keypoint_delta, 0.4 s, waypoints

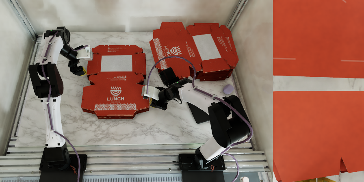R 88 906 405, -50 86 7, 13 0 99, 0. L -257 906 625, 50 86 2, 2 1 -100, 93. Camera 967, 1 89 46, 100 -2 0

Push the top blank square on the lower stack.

R530494494482490492495494520 L470482496509500510488501508
